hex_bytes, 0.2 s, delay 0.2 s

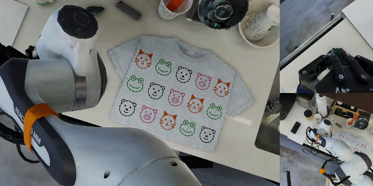R -157 776 40, -37 90 -25, -51 3 86, 17. Camera 1010, 15 99 1, 99 -15 0

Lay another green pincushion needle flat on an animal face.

7F97FC809800800800D00
